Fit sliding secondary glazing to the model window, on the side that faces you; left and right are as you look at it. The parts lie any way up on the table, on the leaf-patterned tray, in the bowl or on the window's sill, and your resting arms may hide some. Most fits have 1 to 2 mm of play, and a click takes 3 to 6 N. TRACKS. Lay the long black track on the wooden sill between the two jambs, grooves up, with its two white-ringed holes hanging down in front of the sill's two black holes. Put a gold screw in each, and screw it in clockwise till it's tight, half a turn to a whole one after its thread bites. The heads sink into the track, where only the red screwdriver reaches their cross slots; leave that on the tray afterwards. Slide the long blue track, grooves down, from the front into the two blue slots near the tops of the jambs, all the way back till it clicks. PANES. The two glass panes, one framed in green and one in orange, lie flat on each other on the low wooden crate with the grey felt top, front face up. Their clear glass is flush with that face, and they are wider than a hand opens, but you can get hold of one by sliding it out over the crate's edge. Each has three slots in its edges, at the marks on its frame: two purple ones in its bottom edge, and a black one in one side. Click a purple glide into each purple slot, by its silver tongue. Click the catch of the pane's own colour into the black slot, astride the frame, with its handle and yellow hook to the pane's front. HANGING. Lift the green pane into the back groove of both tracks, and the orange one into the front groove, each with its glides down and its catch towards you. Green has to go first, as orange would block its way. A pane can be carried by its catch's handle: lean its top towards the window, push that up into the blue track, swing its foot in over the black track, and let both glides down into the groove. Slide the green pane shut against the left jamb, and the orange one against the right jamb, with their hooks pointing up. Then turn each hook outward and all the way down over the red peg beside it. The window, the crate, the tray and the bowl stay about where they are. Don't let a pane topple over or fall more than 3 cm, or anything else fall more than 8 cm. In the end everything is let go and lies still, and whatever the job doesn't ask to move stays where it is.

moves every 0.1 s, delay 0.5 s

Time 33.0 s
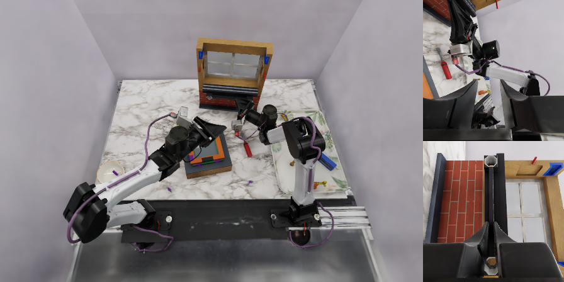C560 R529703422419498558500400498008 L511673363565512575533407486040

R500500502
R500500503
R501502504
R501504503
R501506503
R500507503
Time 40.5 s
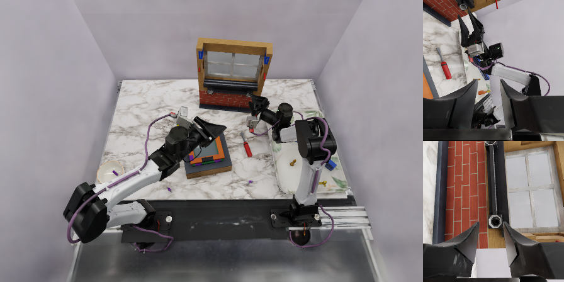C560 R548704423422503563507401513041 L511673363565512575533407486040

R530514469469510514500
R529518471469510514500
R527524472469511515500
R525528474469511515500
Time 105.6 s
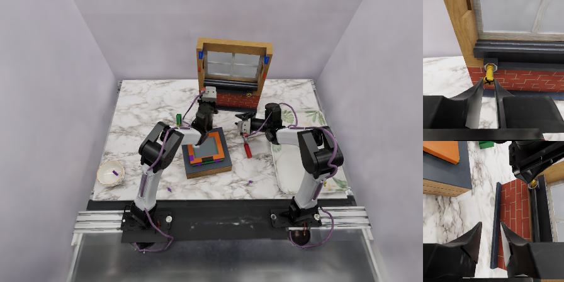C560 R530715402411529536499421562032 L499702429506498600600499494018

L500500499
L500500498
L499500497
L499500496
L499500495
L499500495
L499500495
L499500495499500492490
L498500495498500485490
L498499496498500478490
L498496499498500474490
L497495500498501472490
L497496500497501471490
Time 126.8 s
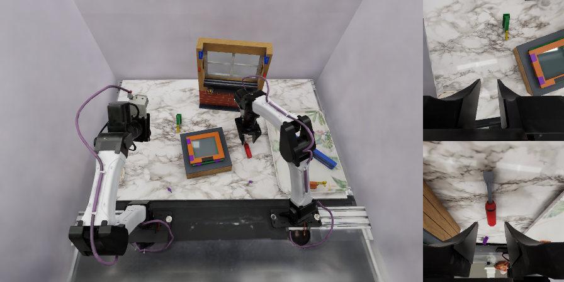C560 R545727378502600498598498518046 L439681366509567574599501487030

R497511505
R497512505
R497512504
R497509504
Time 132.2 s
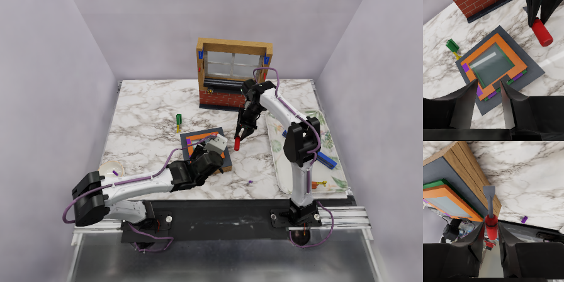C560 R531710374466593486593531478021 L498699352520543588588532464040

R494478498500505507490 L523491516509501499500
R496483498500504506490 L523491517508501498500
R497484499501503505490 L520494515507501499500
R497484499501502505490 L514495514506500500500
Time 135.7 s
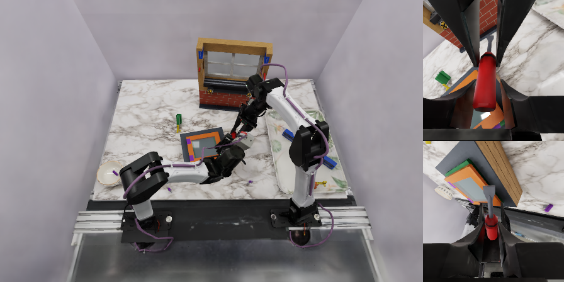C560 R526699372450586487583542463021 L521706370523528593583544466040

L502498500
L502499499
hold
hold
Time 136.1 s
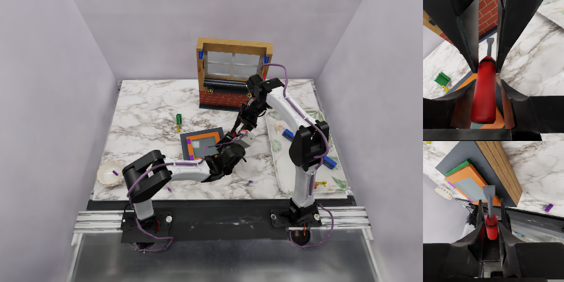C560 R526699372450586487583542463021 L521707372522528593583544467040

L501500499500500500460
L501500499500500500460
L501500499500500500474
L500499500501500500482
L500499500501500500482
L500499500501500500482
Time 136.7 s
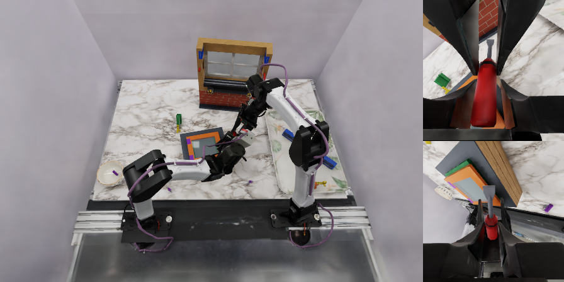C560 R526699372450586487583542463021 L521707373523528593583544467033

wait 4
R506490501500501500522
R512480502500501500522
R520464504500501500521
R527452506 L498501499
R523465502 L497503499
R515484494497497499500 L497504499
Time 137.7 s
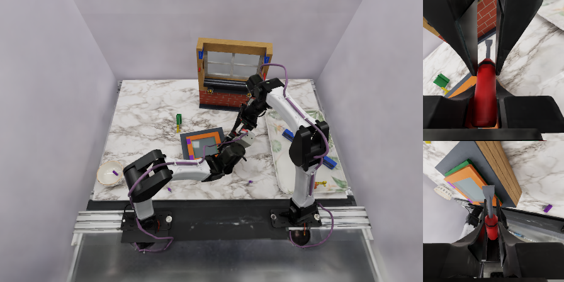C560 R526699372451586488583542464022 L522707373523528593583544466020

R507499488495495499500 L497504499
R503502491496495499500 L498504498
R501501495499495500500 L498504498
R500500497500496500500 L498504498
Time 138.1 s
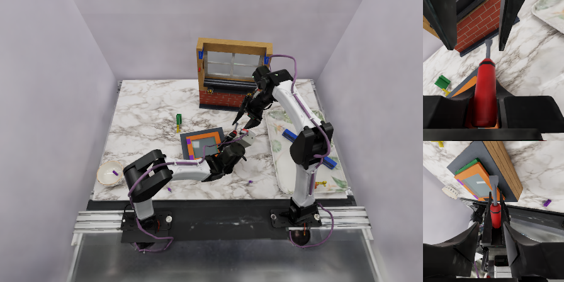C560 R530688376449586493581545461042 L522706373524526594583544466020

R500499498501497501500 L497504499
R499498499 L498503499
L499502499
R499498500
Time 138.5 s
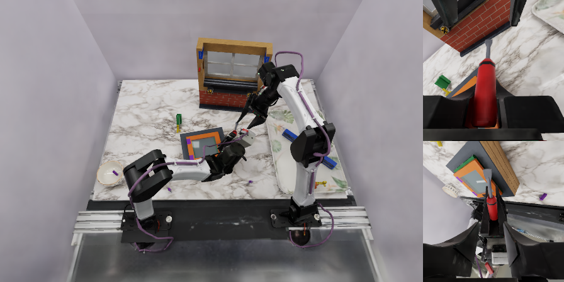C560 R534686375451586489581542459042 L522706373524526594583544467020

R498499500
hold
hold
hold
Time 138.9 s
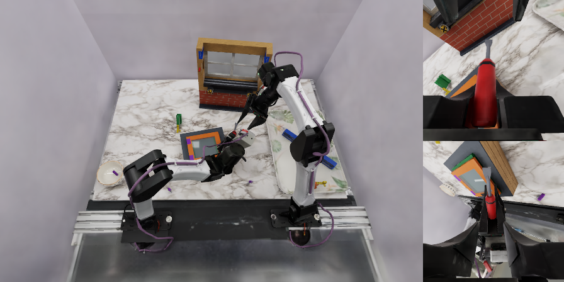C560 R534686375451586489582542462042 L521707373523527594583545467020

R510499498507498497500
R520499496514497493500
R530498495520495490500
R538491497527494488500
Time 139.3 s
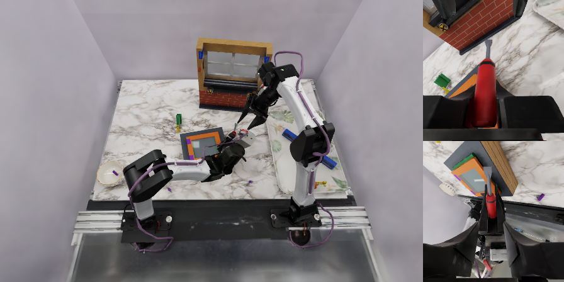C560 R534686375451586489582542462042 L521707373523527593583544466020

R540486501532494488500
R542489504533494487500
R544494506532495486500
R544496509532495486500
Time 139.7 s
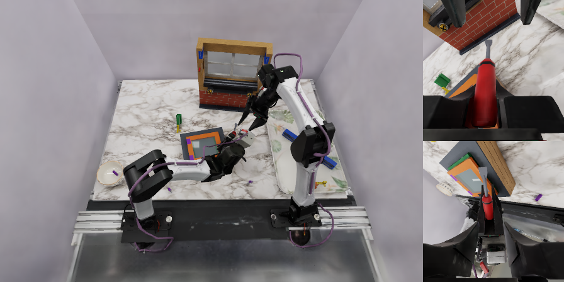C560 R536688373453587488584540464042 L521707373523527593583544466020

R541496510530495486500 L510500512501497494490
R538494512529495487500 L519502523502495489490
R532493513526496489500 L525502529503494486490
R532493512525497489500 L530501536505493483490
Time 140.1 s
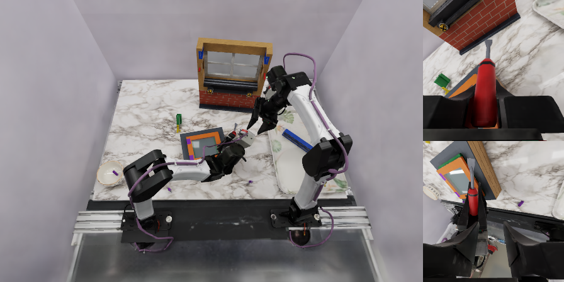C560 R545685369461592505590539480042 L521707373523527593583544466020

R533493512525497489500 L531496539506492480490
R531493511524498489500 L530492537506493479490
R532491511525498489500 L531491538507493478490
R532490512526497489500 L530492539507492478490
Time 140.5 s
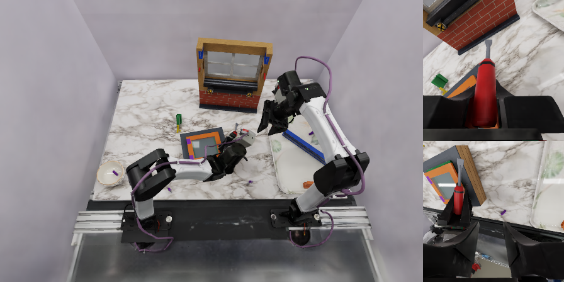C560 R554685367469592524594533494042 L524709375522527594585542468020

R530491512524498490500 L529493537506493479490
R529490512523498490500 L527495536506493480490
R526490513522498490500 L523496532505494482490
R525491513520499491500 L521495530505494483490
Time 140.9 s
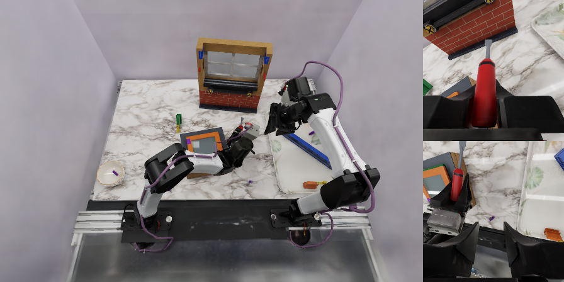C560 R561685366473589537596527504042 L532712384519522596591532475020

R523491513519500492500 L518495526504495485490
R520490513517500493500 L513495521504496488490
R519490512516500493500 L509495519503497491490
R518490511516500493500 L505496518503498493490
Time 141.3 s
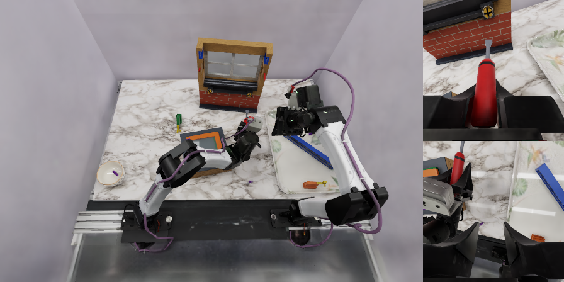C560 R568684365477584550597519513042 L540713394516515598597517482020

R519491511516501494500 L503496518502499494490
R518490510515501494500 L501497518502499495490
R518489510515501494500 L502497517502499495490
R517489511515501494500 L504497517502500495490
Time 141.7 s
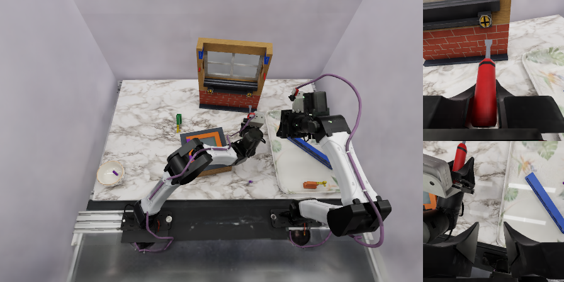C560 R572684365479579558598513518042 L545713400512510599599507487020

R516491510514501495500 L505498514502501496490
R512491510512501496500 L505498511502501497490
R509490511510502497500 L505498509502502497490
R506491511509502498500 L506497508502502497490
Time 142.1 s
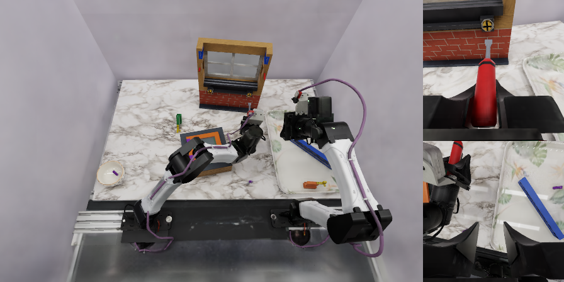C560 R576684365481575564598508520042 L545712403510509599599504489020

R506492510508502499500 L506497507502502497490
R506492510507502499500 L506497507502502497490
R505492508506502499500 L505497506501502498490
R504493507505502499500 L503498504
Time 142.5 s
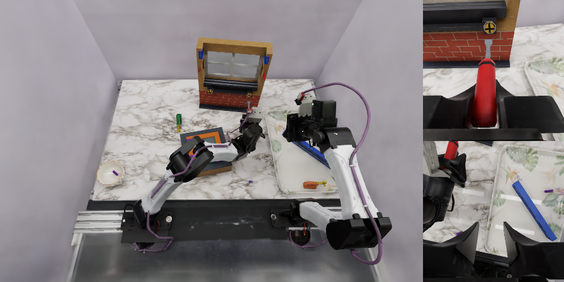C560 R579684365483571568598503521042 L544713405509509599600503491020

R503495504504501499500 L502498502
R502498502
hold
R501502500
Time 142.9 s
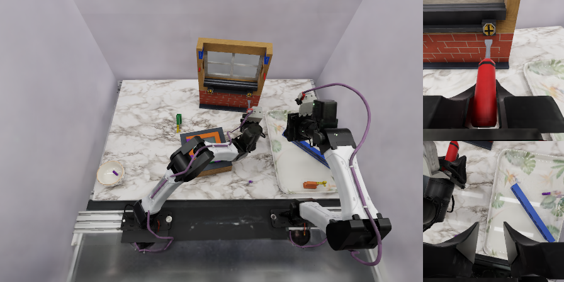C560 R579683366483569570598502521042 L545712406509508599600501490020

R501502500
R501502499
R500502499
R500502499
